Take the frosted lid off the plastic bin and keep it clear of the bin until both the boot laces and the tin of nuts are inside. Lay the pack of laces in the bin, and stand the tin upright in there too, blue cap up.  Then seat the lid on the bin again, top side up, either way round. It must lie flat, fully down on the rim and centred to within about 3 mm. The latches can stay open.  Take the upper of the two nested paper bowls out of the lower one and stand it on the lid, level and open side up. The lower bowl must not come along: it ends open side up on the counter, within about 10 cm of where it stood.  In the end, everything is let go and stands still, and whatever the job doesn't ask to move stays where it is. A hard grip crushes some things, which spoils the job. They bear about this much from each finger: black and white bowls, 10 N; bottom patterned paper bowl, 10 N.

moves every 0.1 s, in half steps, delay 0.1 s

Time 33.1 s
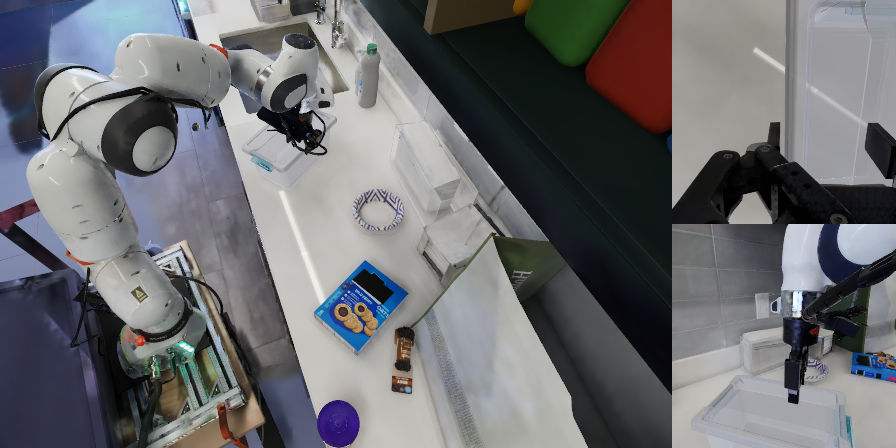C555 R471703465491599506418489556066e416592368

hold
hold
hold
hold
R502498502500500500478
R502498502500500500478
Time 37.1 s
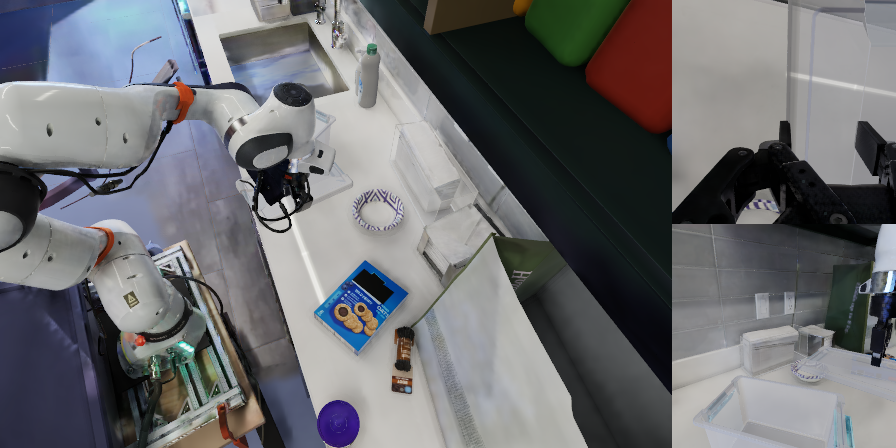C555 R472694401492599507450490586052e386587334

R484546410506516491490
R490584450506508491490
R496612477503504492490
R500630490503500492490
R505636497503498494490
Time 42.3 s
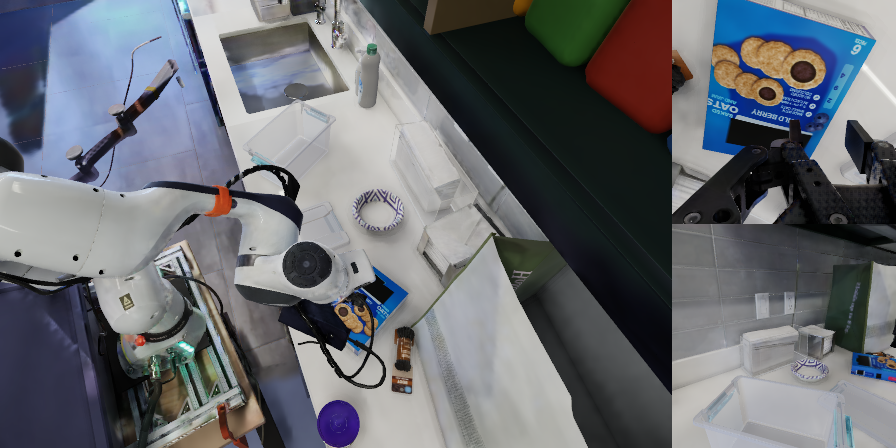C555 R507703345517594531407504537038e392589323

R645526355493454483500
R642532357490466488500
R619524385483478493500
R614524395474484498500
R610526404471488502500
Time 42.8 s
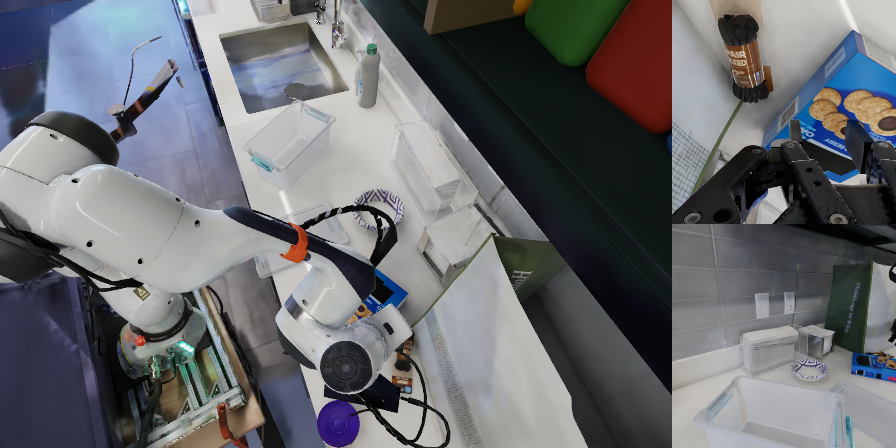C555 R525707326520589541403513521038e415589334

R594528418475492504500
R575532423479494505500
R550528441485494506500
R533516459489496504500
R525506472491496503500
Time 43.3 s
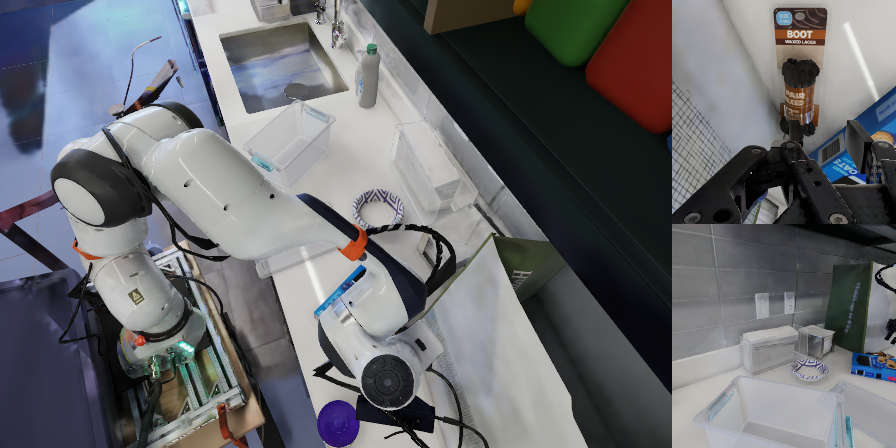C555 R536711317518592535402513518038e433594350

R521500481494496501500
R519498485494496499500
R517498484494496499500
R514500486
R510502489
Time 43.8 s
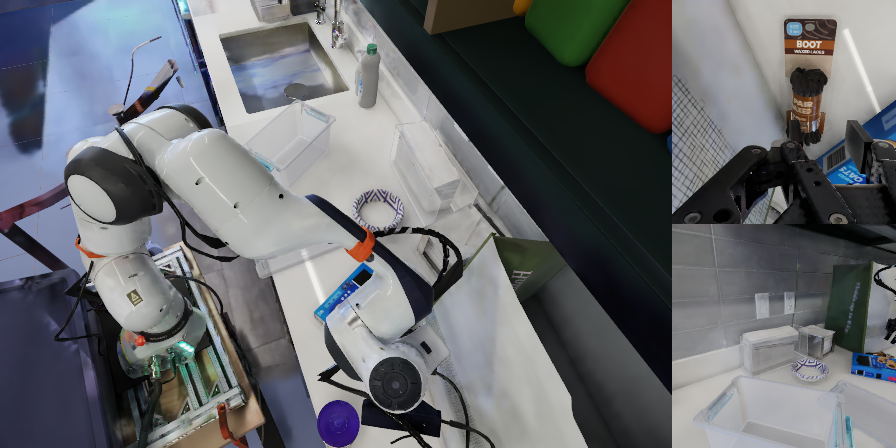C555 R538711315518593533402514516038e436596351

R505504495
R500504498
hold
hold
hold
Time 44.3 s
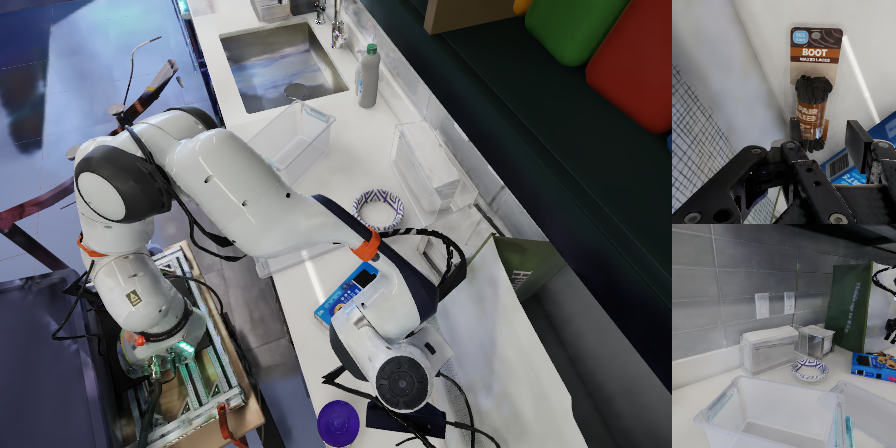C555 R538712315517593532402513515038e437597352

hold
hold
hold
hold
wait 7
R496502499
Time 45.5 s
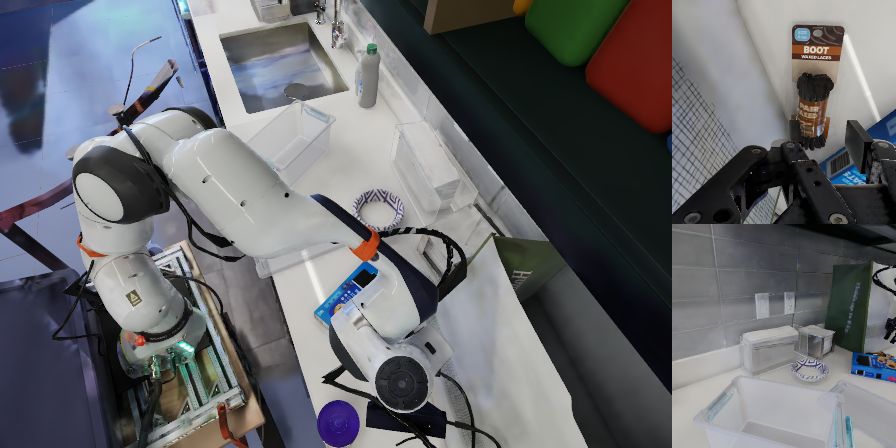C555 R539711315518593532402514515038e437597352

R496504499
R496504499
hold
hold
hold
hold
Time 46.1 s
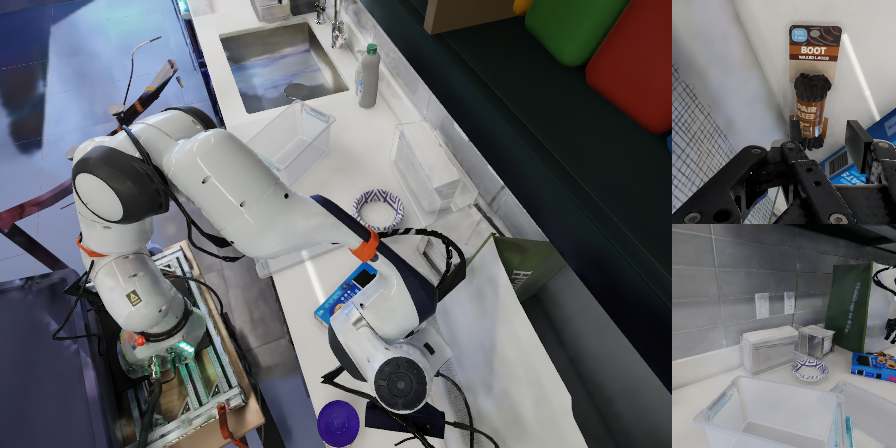C555 R538711315517593532402513516038e437597352

hold
R505516507
R508534513500502500500
R513556522
R518578525
R521588522
R522592516
R521582509494502501500
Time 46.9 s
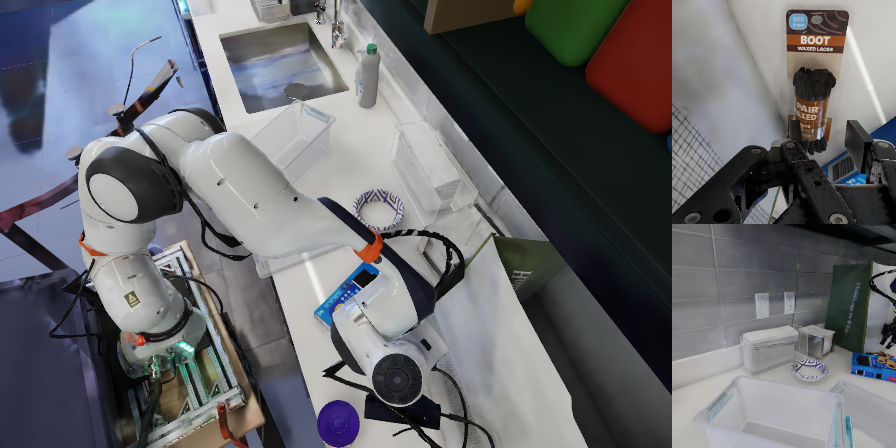C555 R539720321518592534402513516038e440599354

R519570505
R518556501
R518546499
R517532497
R517524495
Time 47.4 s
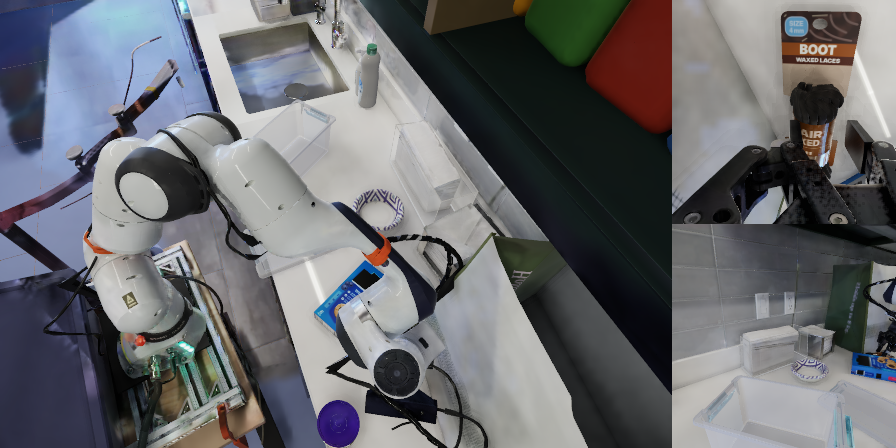C555 R540728323518593533402513517038e445603357

R517518493
R517518493
R517518493
R517518495
R513516494
R511514496
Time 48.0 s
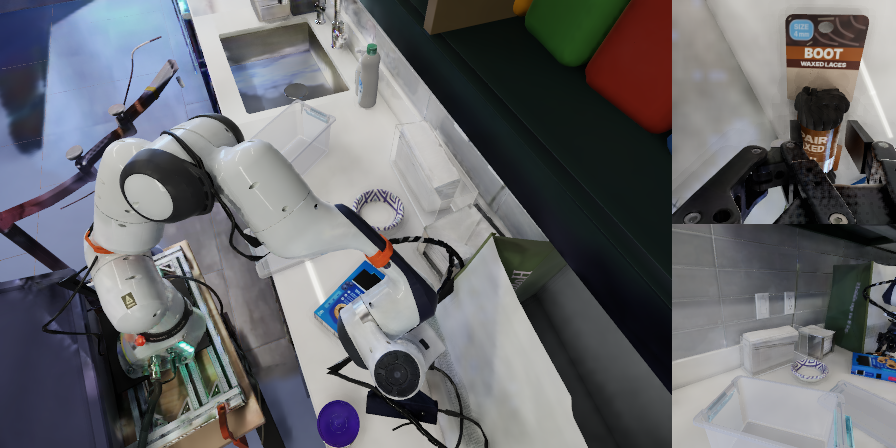C555 R541730322518593533402513517038e446604357

R507508497
R504502499
hold
hold
hold
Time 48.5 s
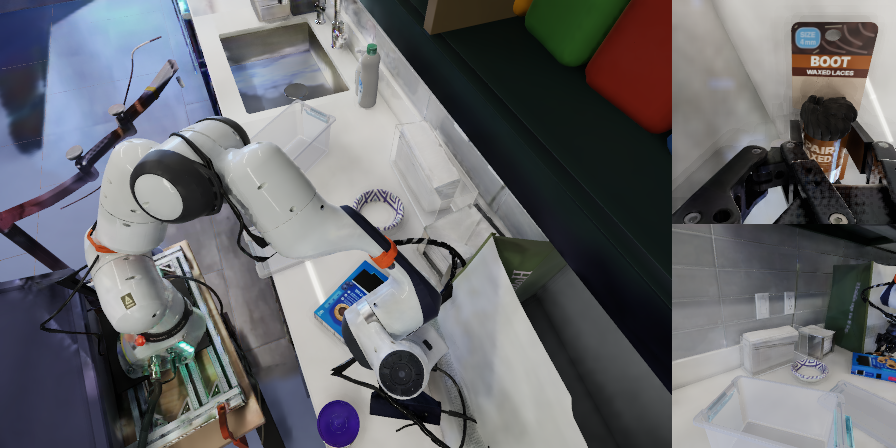C555 R542731322518593531402513517038e448605357

R496498501
R496498501
R496498501
R496498501
R496498501
R496498501
R496498501
R496498501
R496498501
R496498501
R496498501
R496498501
R496498501502500500479
R496498501502500500479
R498498502502500500483
R498500502502500502492
R497500504502500502492
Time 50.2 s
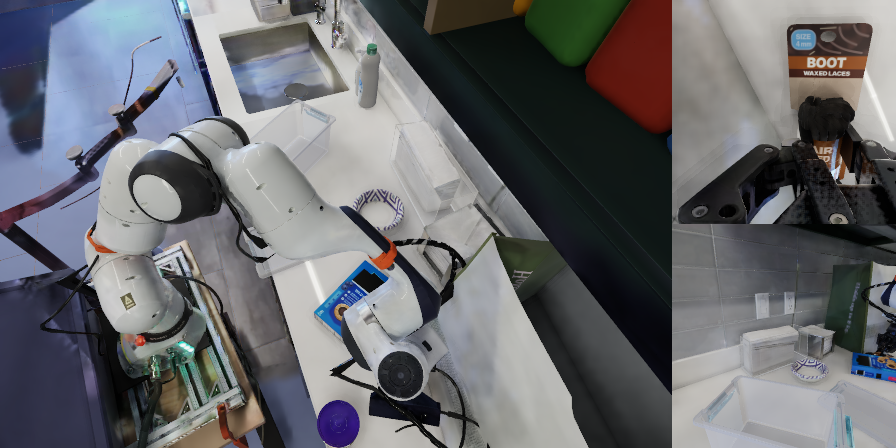C555 R542731322518593532402513517026e448605357

R497500504502500502492
hold
hold
hold
hold
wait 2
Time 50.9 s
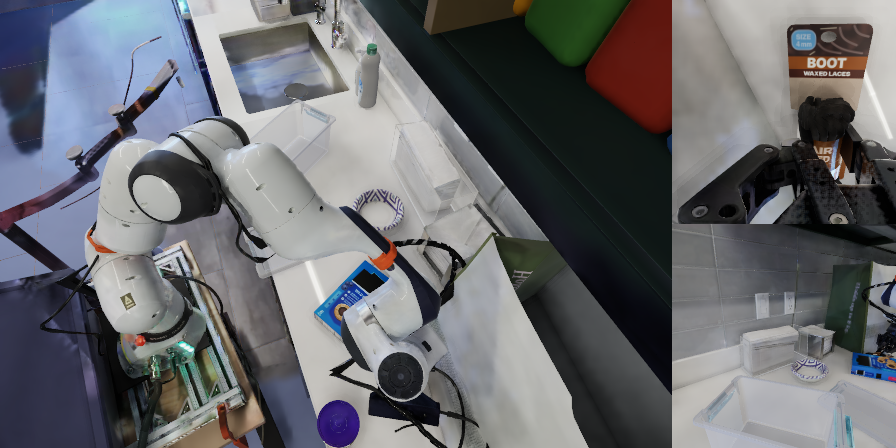C555 R542731322518593533402513517026e447604357

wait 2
R497480491
R495458483
R488426474
R487398468
R479382480
R472378498
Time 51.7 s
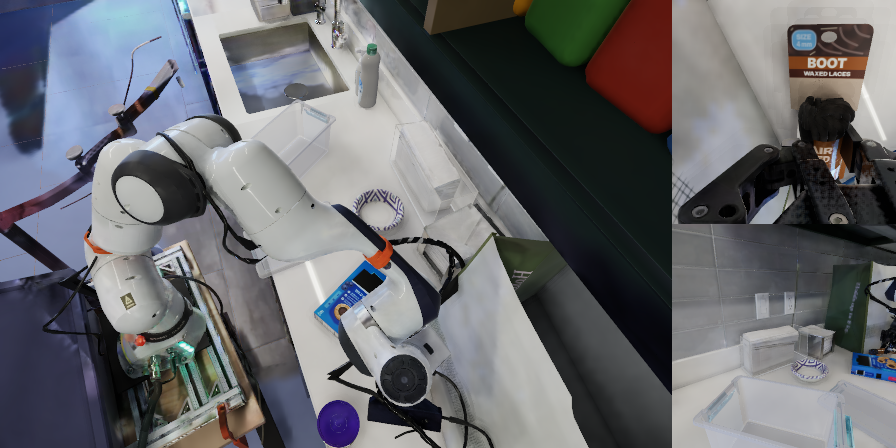C555 R539721317516594531402511516026e441600353

R455392543503506496490
R438408581502508498490
R426422624502512498490
R419428653505512497490
R416430675509514493490
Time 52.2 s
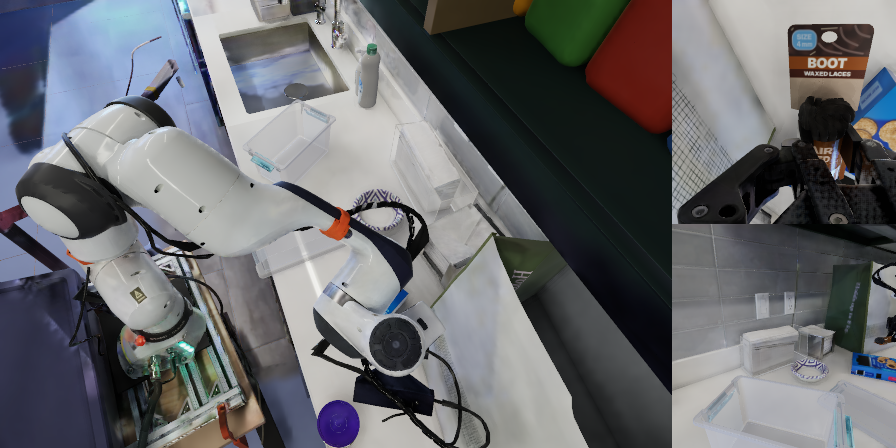C555 R529706326511596525402506520026e420590341

R419426681514514490490
R423428678512516488490
R427440669507516491490
R430458663505516495490
R434474660503516496490
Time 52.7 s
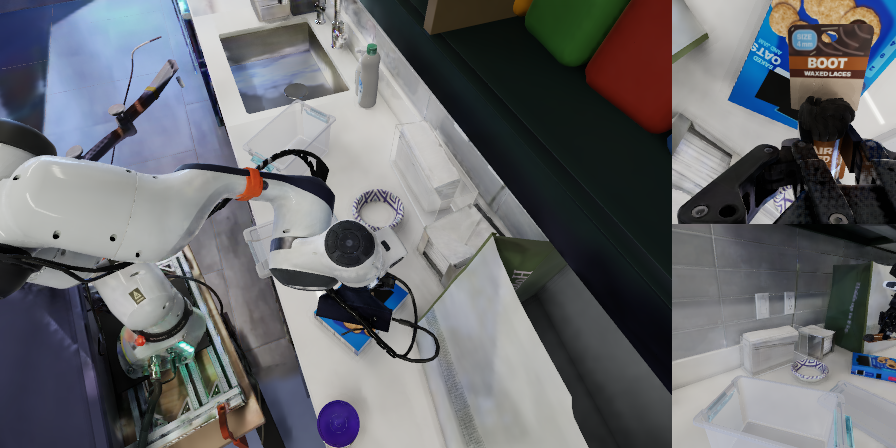C555 R514693360514595528404506527026e397588324

R440486659500516498490
R445494657498516500490
R448498660498516500490
R452500662500516502490
R453500667500516502490
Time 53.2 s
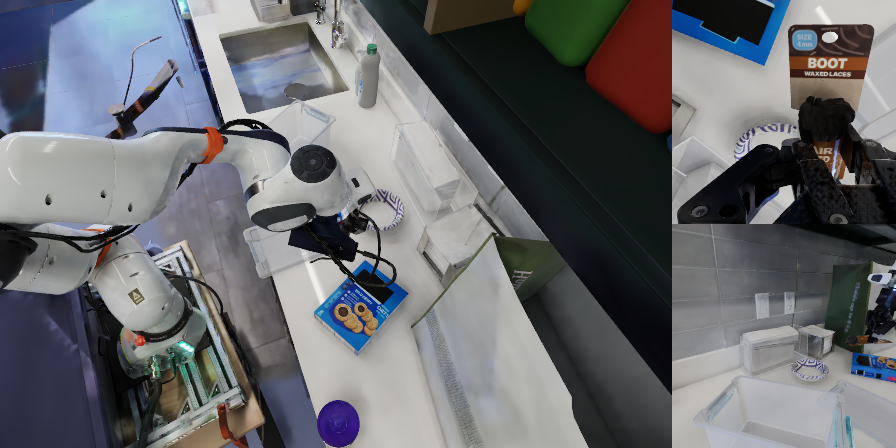C555 R502690391516595526406506534026e391588326

R455502669500516502490
R457506671501516504490
R460506676501516504490
R463506680501516506490
R465508685501516506490
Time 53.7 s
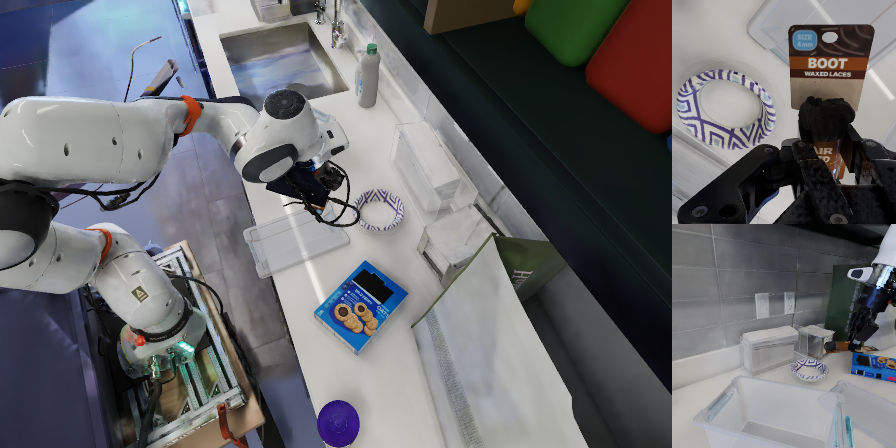C555 R490688420517596524409506541026e394587333

R464510689501516508490
R462514690501516508490
R461516692499516508490
R460518690499516508490
R456522689496516510490
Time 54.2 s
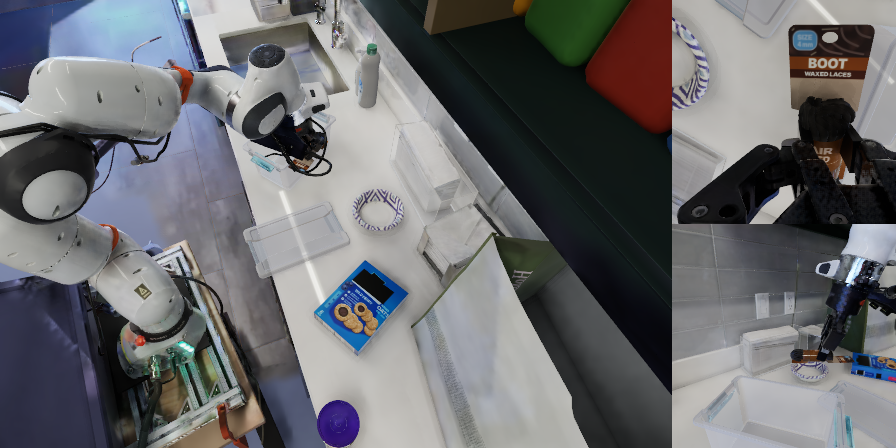C555 R479686452517596523413503549026e400586347

R454524685496514510490
R459526670494514509490
R463526654494512509490
R477526620495510507490
R485526593497508508490
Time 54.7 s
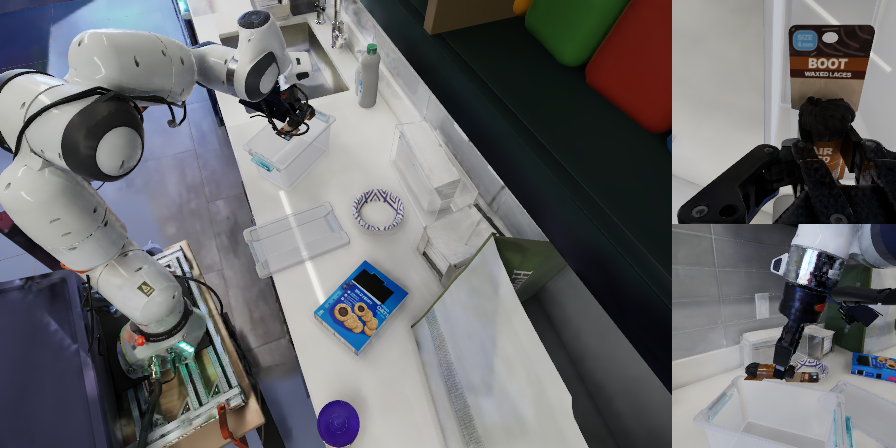C555 R469686479516596522416501555026e408589362

R497526560497506506490
R502524537497504506490
R503522521495502503490
R499522516495502503490
R500522514
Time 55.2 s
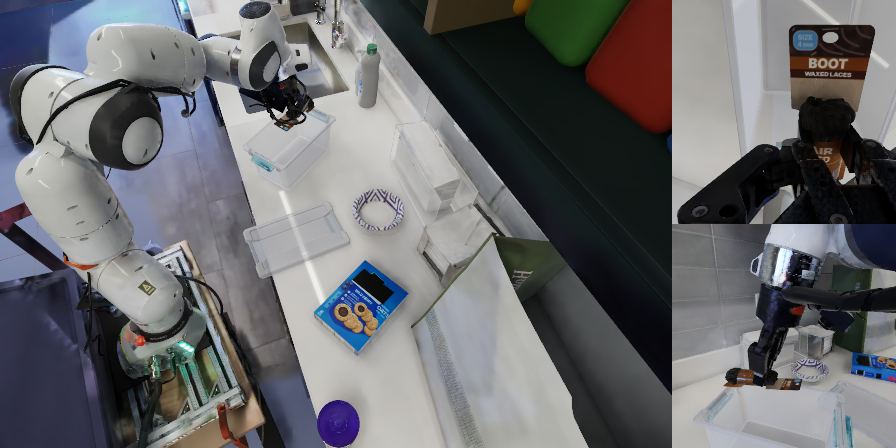C555 R469687485515596522417500556026e411591368

R498522514
R498522514
R500516510
R501508506
hold
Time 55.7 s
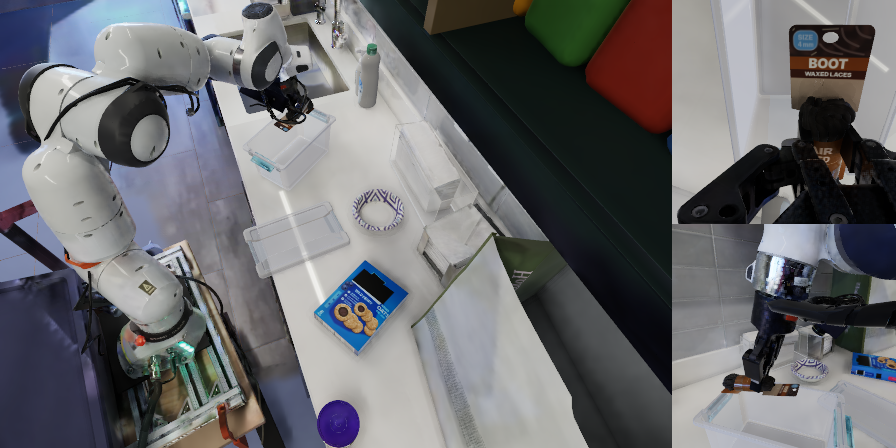C555 R468690487514597520418500557026e412592370

R503496496
R501494494
R501496494
R499498494
R497498495
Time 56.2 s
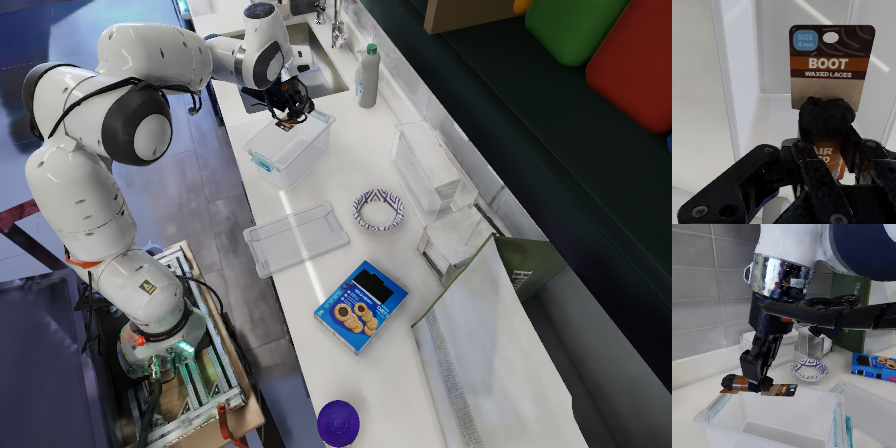C555 R469690487514597520418500557026e412592370

R497498495
R497498495
R499498494
R499498494
R499498494
R499500496
R497502495
R499502496
R499502496
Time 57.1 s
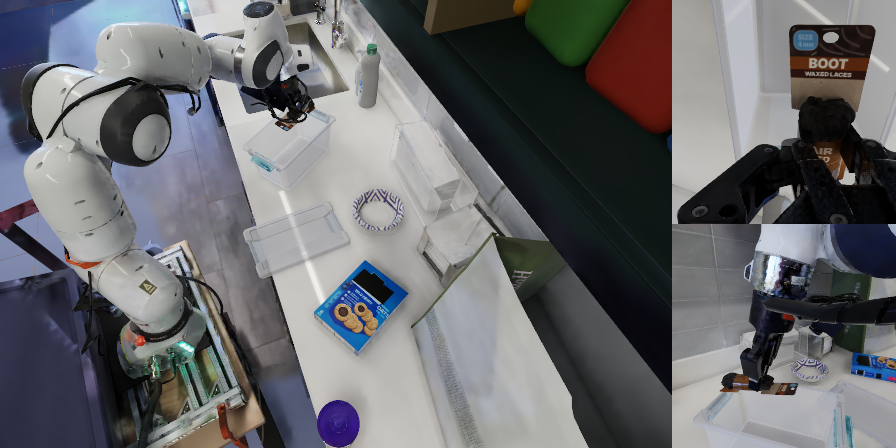C555 R469689487514597520418500557026e412592370

hold
hold
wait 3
R500520502
R500540500
R500568500
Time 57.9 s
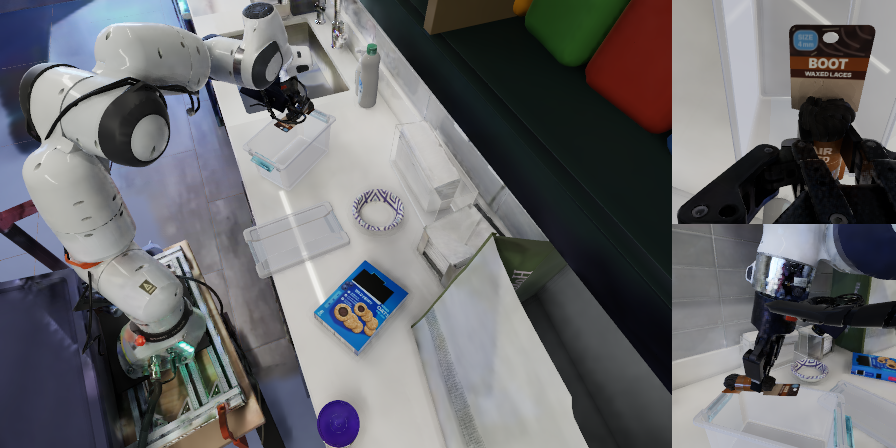C555 R468691486514597519418500557026e412592370

R501588504
R505608509
R506618513
R508614515
R507606517
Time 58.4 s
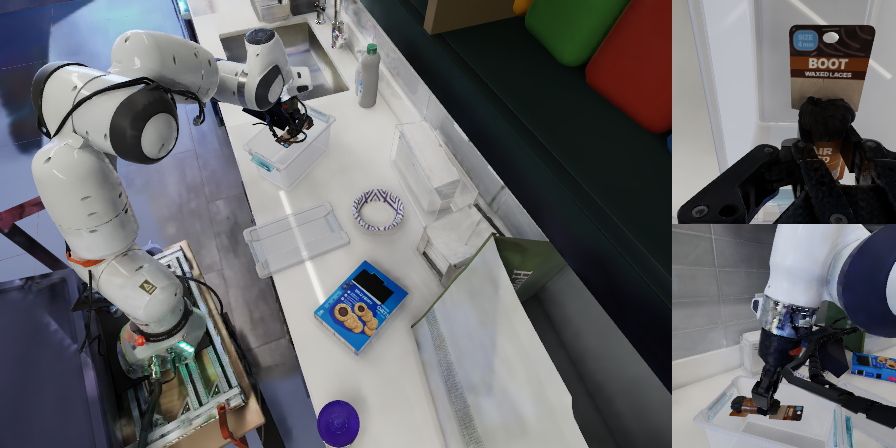C555 R468707484514597519417501556026e415594374

R507592517
R505582517
R505570517
R505560517
R503550517
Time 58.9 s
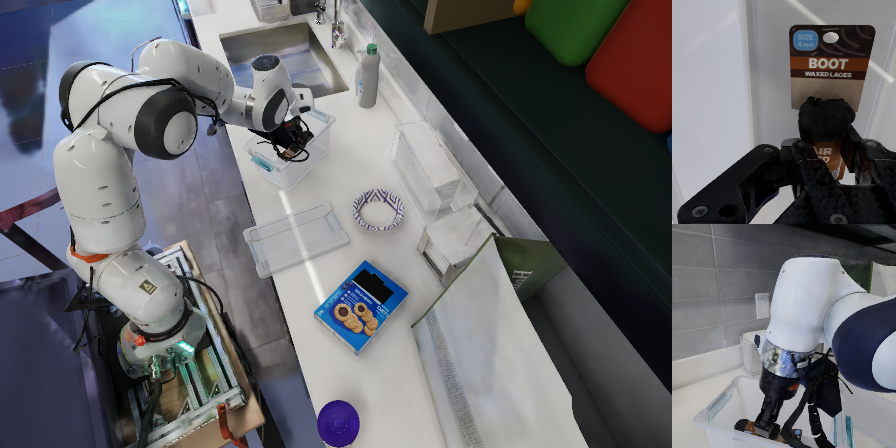C555 R468722484513597519417501556026e419598380

R503542517
R504528515
R504520515
R504512515
R504508515
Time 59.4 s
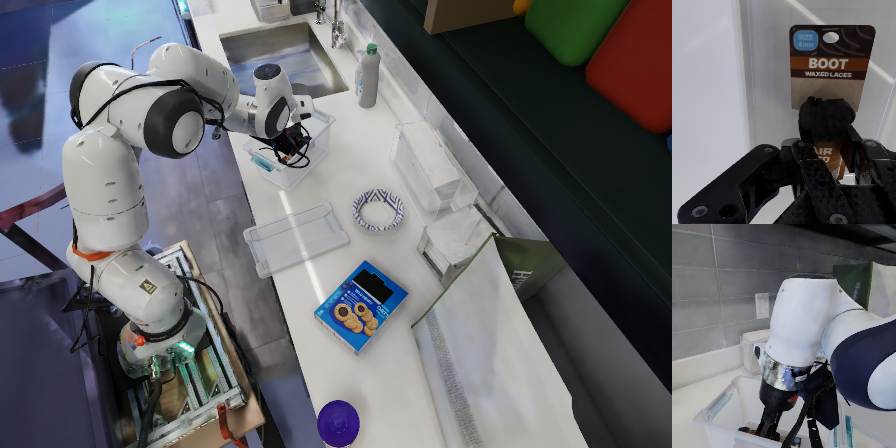C555 R468726484513597519417501556026e420600382

R504508515504504501514
R504508515504504501511
R504510513502502500511
R502508511
R503506509
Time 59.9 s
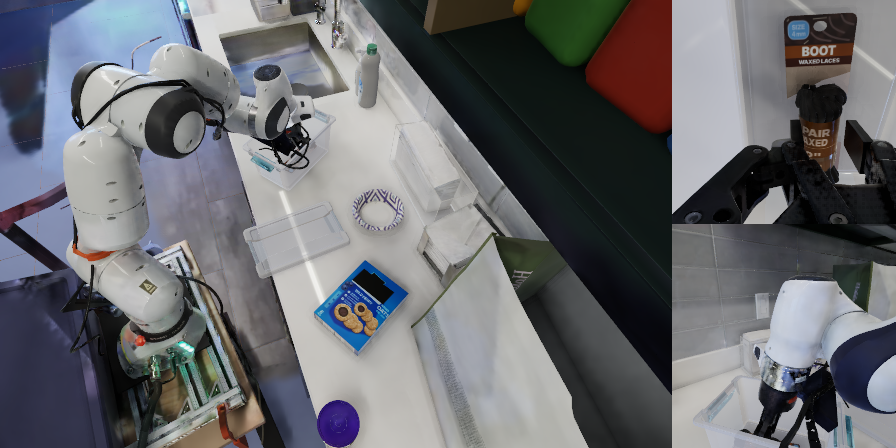C555 R468727485513597520418500557037e421600383

R503502509
R505498507
R503498505
hold
hold
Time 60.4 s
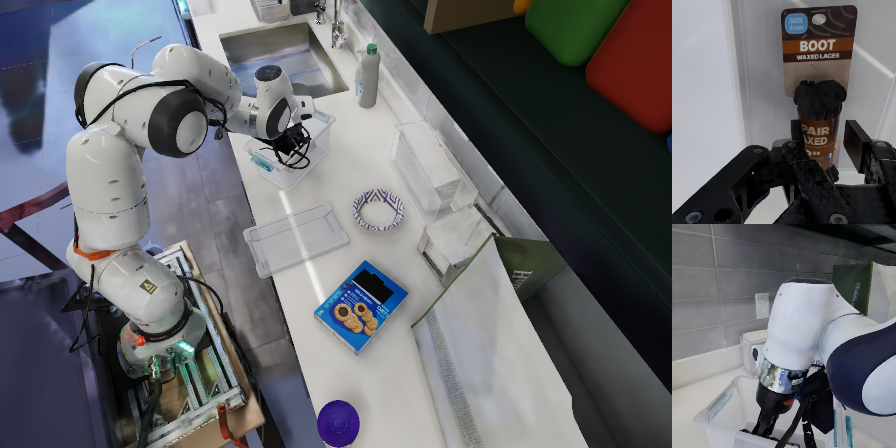C555 R469727487514597520418500557037e421601384

hold
R499500496
R499500496
R499500496
R499500496
R499500496
R499500496
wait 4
R500478498
R500456498
R500428500
R498404498
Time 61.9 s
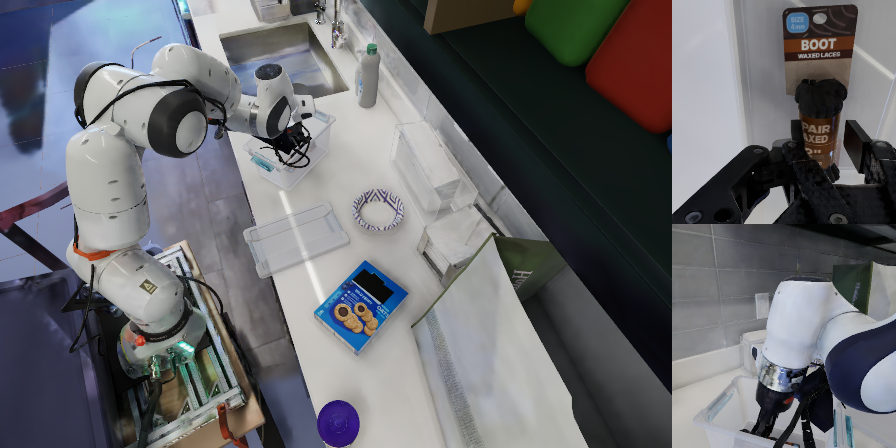C555 R469724486514597519418500557037e420600382

R494374497
R490352496
R487342492
R488340486
R490370460501500506500
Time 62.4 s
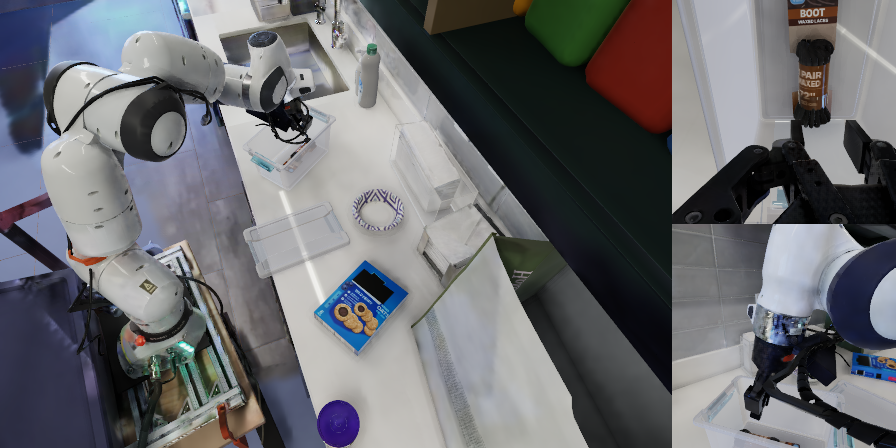C555 R470700486516597519419502558037e414594373

R494402438501502508500
R498446396498508510500
R501478365498510512500
R502500332496512514500
R502506312496514514500
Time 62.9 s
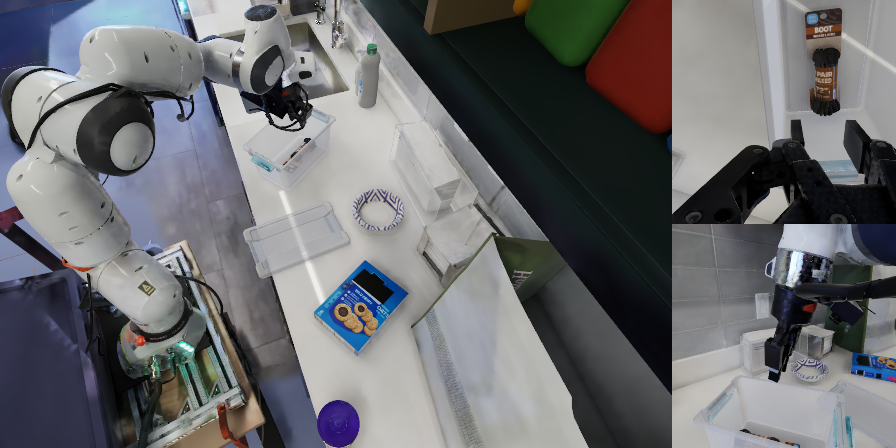C555 R472688470513598515423500564037e408589360

R503506300498516514540
R504504296498516514540
R508504295498516514540
R512502297500516512540
R515504302500516512531
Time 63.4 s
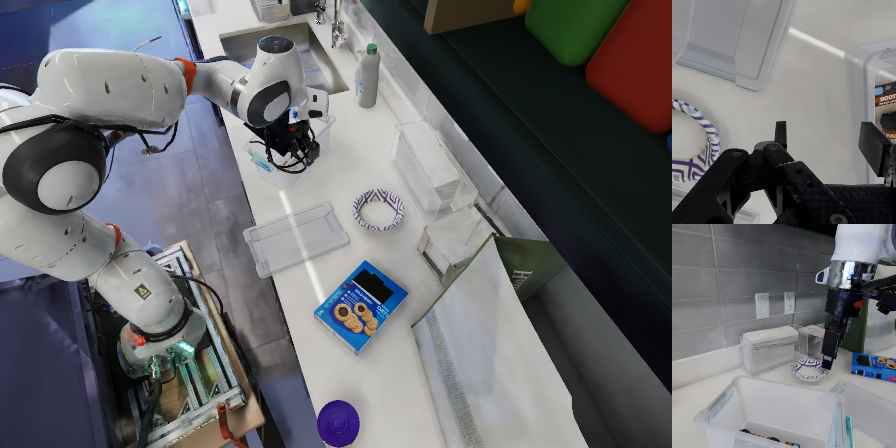C555 R478690434506600507432499573066e399586345

R517504306500516512522
R518506308500516512513
R522506311500516512500
R526506310498516510500
R528506310499516508500
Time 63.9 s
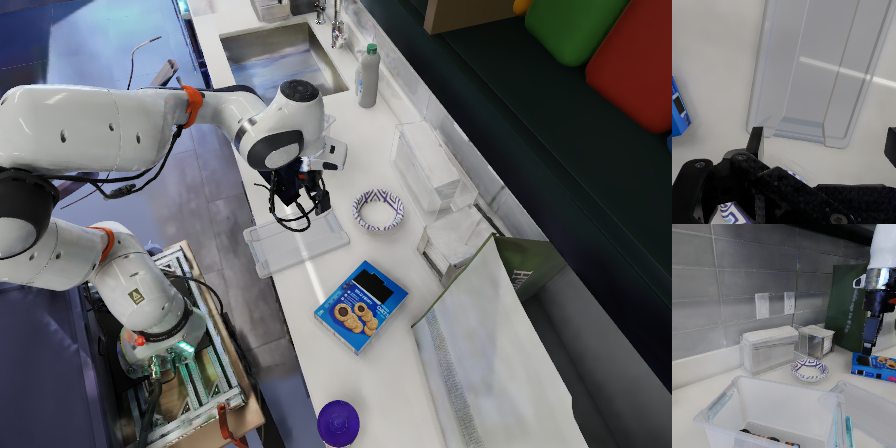C555 R484692397497600504443496582088e391587333

R530508312497516508500
R531510317497516508500
R535512317497516508500
R539516320496516510500
R543518318494516509500
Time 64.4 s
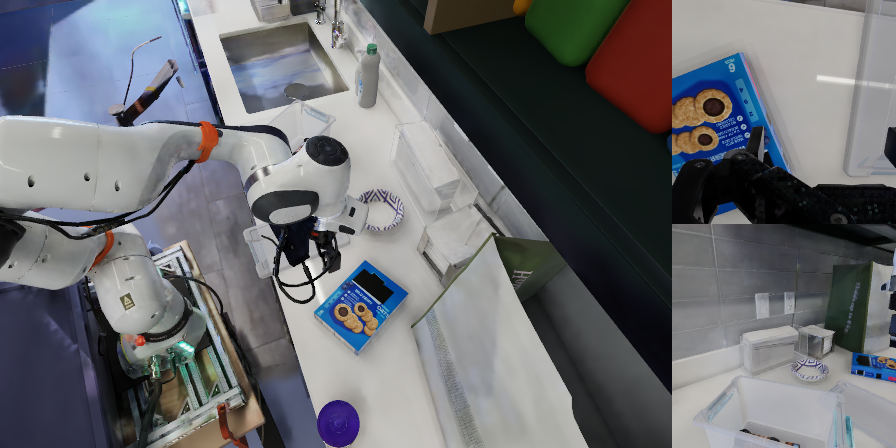C555 R491694361491600501456495590088e389587329

R549520319494516511500
R557522319492516511500
R563524318492514511500
R568528316490514513500
R570532315490514513500
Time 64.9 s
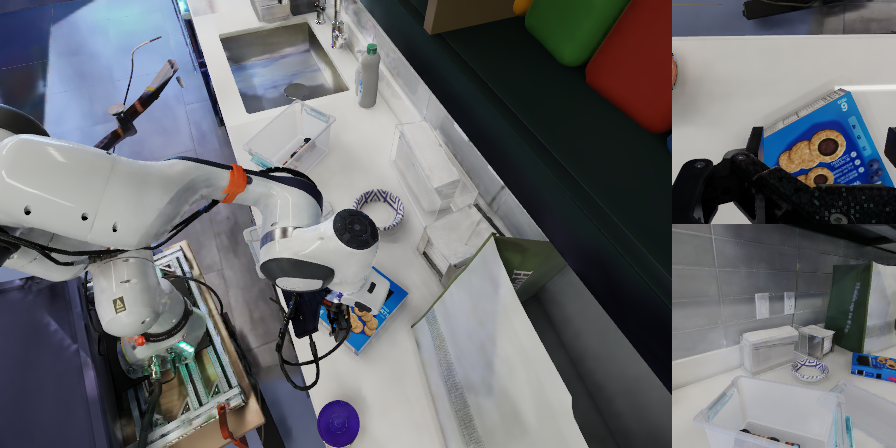C555 R497699327485599500468495595088e397587331

R572534315490516515500
R575538320490516515500
R571536343494514513500
R568534363494512511500
R558528400496506510500
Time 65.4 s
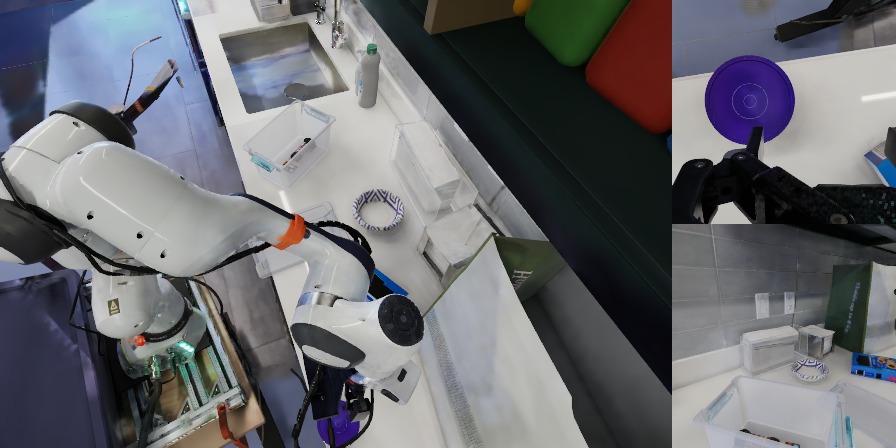C555 R506704295477597496481500598088e417589336

R550520429499504506500
R539512462
R529506482
R521500495
R516498501505498497500
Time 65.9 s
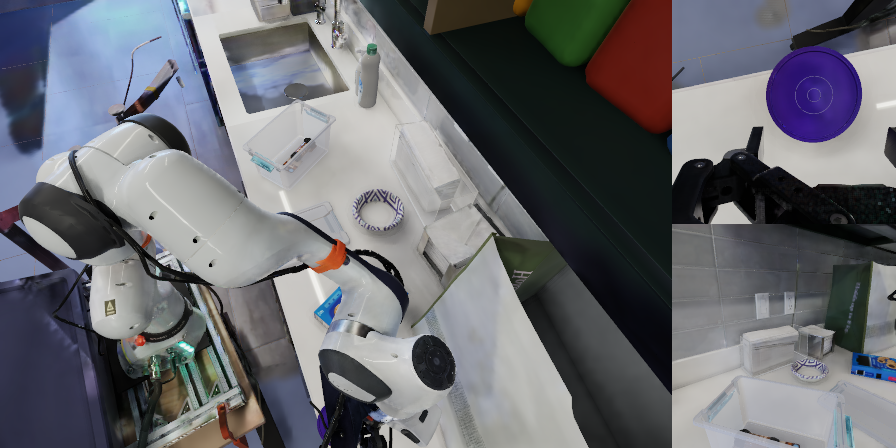C555 R510707286473596493483502599088e429593338

R514498502507498497500
R514498502507498497500
R512500500
R508502499
R506502501
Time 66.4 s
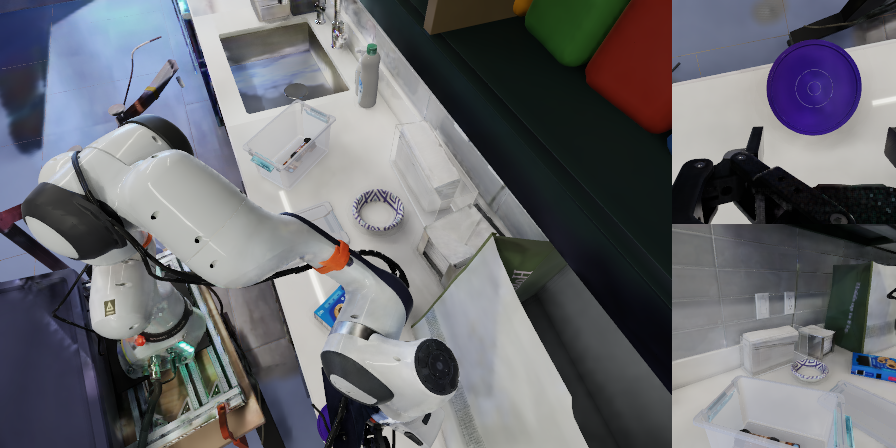C555 R511707286475597496483500598088e430593338

R504504503
R502502502
hold
hold
hold
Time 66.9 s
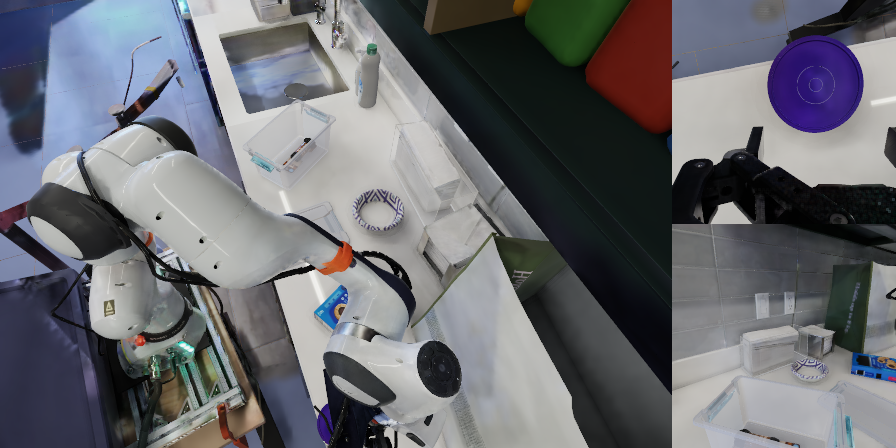C555 R512707286474597496482500598088e431593338

hold
R494520501
R488540500
R484564499
R480582499
R476580496
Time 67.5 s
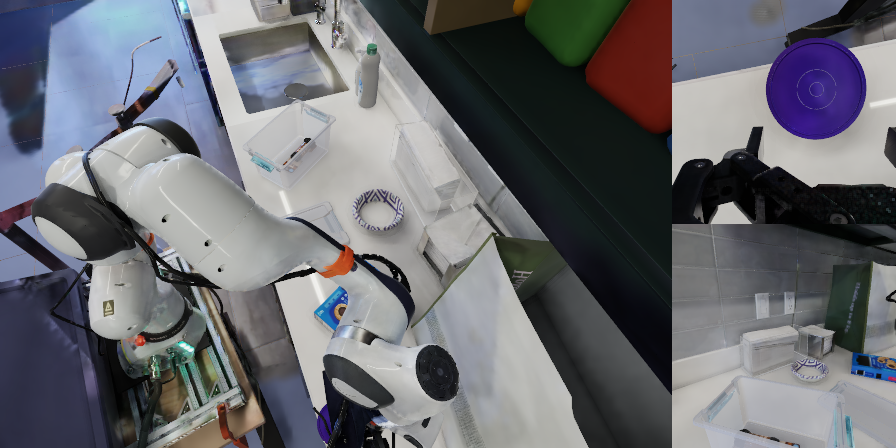C555 R510712286473596496483499599088e433594338

R474572496
R468550495
R462532496
R460516496499498494500
R460508496499498494500
